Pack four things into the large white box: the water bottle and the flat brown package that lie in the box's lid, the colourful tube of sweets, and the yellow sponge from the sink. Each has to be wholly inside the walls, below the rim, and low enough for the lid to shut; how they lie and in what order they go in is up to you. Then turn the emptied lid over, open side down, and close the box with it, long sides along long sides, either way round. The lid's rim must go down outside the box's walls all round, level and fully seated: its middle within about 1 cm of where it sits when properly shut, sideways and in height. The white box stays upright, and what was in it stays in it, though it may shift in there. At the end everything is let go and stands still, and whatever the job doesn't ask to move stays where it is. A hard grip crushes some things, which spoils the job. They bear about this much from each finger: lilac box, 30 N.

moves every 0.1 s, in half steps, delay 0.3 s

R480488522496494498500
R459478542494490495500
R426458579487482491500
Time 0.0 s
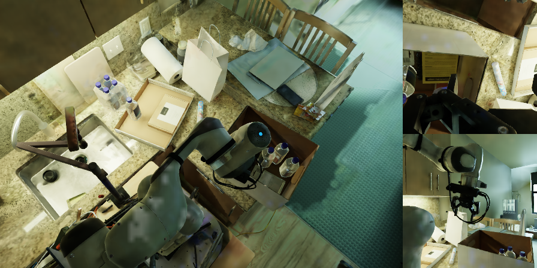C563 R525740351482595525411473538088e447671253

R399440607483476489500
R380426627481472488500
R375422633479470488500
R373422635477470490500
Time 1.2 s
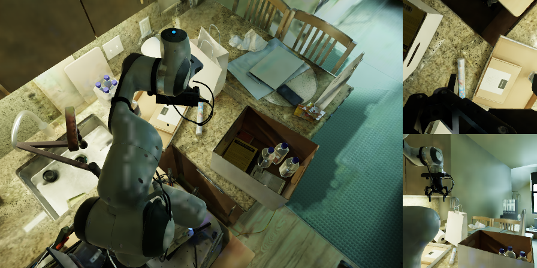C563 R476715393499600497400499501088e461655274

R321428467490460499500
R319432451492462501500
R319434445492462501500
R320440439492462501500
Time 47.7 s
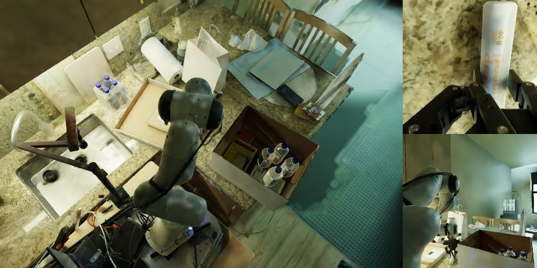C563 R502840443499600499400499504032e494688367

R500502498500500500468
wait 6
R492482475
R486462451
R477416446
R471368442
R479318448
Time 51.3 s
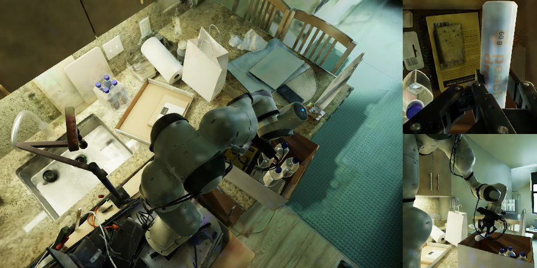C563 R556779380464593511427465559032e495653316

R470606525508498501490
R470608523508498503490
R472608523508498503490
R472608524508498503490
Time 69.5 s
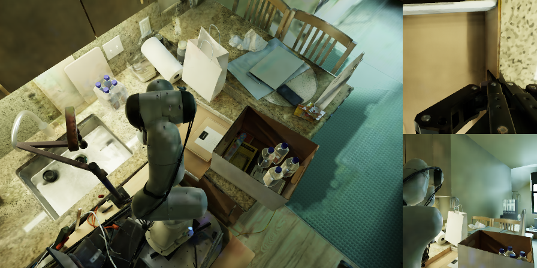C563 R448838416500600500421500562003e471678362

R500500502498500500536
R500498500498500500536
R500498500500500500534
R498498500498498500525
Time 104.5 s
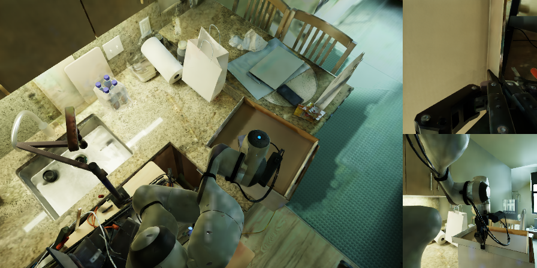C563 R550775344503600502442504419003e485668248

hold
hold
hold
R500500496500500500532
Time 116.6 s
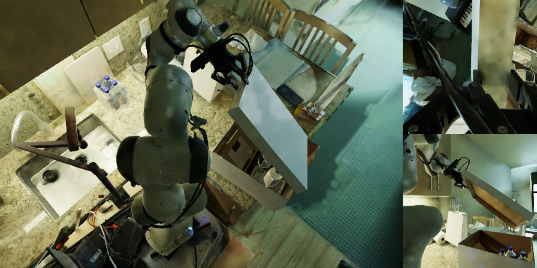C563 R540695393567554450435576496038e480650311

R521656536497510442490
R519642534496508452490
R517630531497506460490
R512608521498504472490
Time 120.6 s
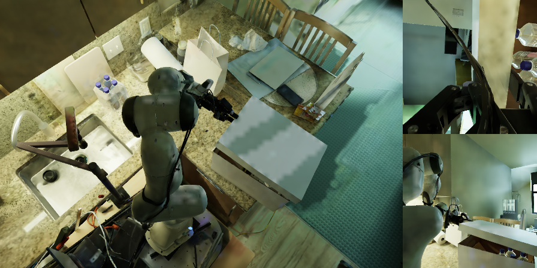C563 R542757398580514442482598500038e473667351

R483548514506504497490
R480548520
R478548524502502498490
R480552524500504496490
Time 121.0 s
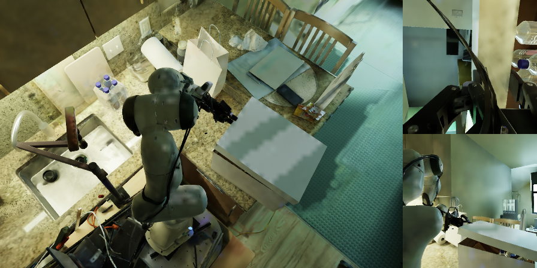C563 R541761398580514442485599502038e472669353

R482556522497504494490
R483556515495504494490
R485554513495504492490
R487550509495504490490
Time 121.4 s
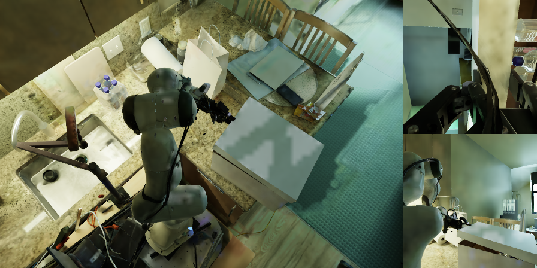C563 R539765400581512443487599502038e471672357

R486546505497504490490
R486546503499504490490
R488546503499504488490
R490542501499504492490
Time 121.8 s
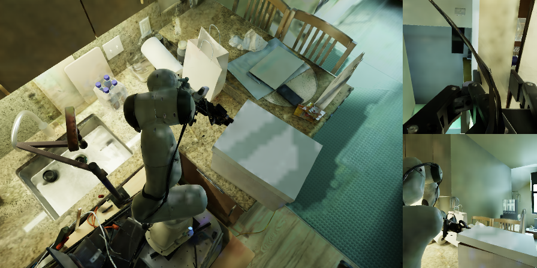C563 R539771401582508443490600500038e470677361

R494542503501504492490
R494538503501506494490
R494534503501506494490
R494532503501506494490
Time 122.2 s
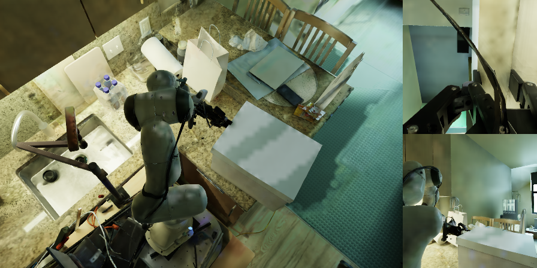C563 R538775401582504443494600499038e469681365

R496532502501506494490
R498530502501506494490
R500532502501506494490
R500526502502506496490
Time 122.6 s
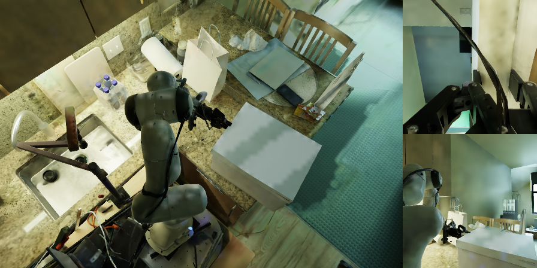C563 R538778401582503443496600500038e468684367

R498520500502506496490
R498516500502506498490
R498514500500506498490
R498512500500506498490
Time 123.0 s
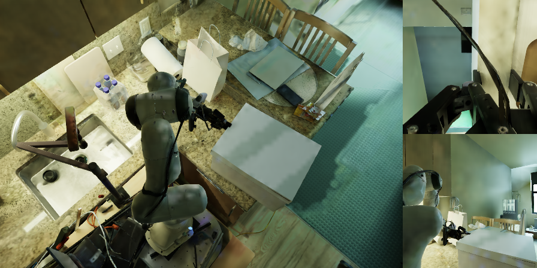C563 R538781401582501443498600500038e468686368

R498512498500506498490
R498512498
R498510498
R498508498
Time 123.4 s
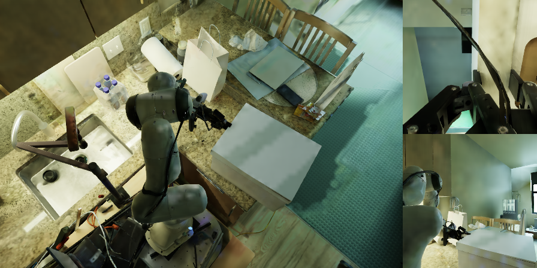C563 R538781401582501442499600500038e468687369

R498504498
hold
hold
hold
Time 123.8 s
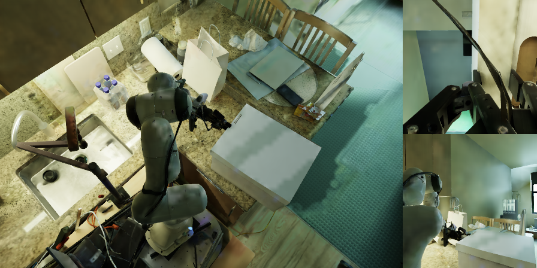C563 R538782401581500441500600500038e468689370

R498500498500500502515
R498500498500500502515
R498500498500500502515
R500498500500498502510
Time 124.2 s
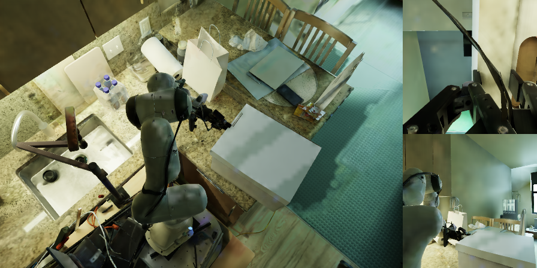C563 R538782401581500441500600500038e467689370

R479496518
R457496534
R436476550500498502517
R423456559500500500517
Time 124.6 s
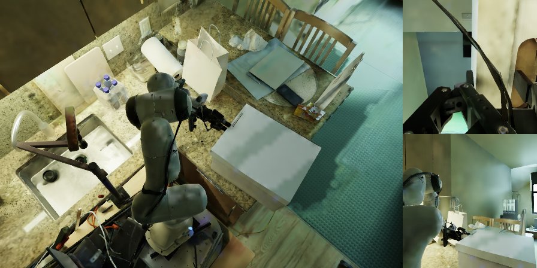C563 R538782401580500441500600500053e467689370

R442462545500500500515
R468476529500502500506
R491492511
R504498502
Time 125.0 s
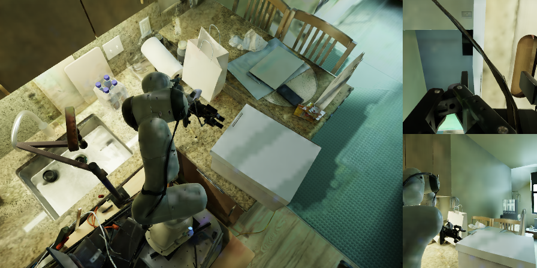C563 R528778408581501442499600501071e464689370

R506502499
R506502501
R504502502
R502502504
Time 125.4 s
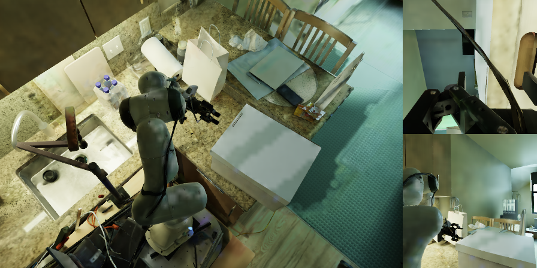C563 R526776409581501441499600501071e463689369

R498502504
R498502502
hold
hold
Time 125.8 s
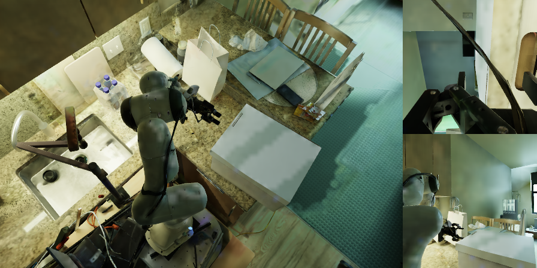C563 R527777409580501440499600501071e463690370

hold
hold
hold
hold
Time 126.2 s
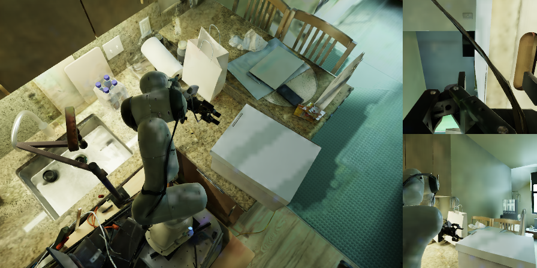C563 R526777409580501441499600500071e463690370

hold
hold
hold
hold
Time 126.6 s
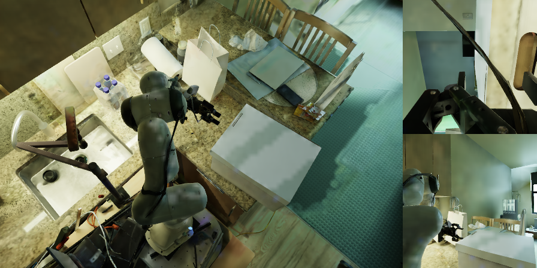C563 R527777409580501440499600500071e463690370

hold
hold
hold
hold
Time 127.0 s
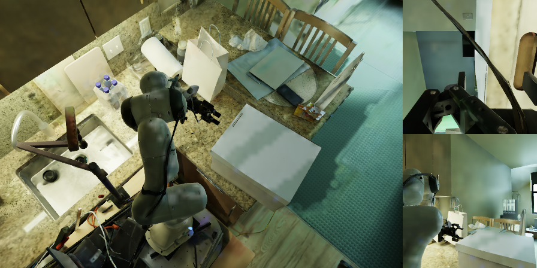C563 R527777409580501440499600500071e463690370

hold
hold
hold
hold
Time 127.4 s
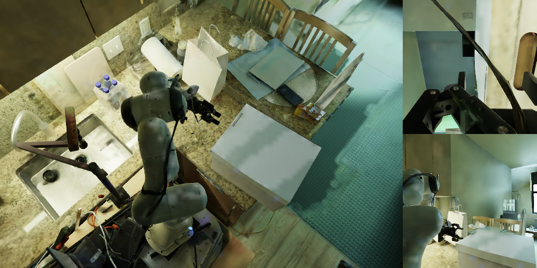C563 R527777409580501440499600500071e463690370

done
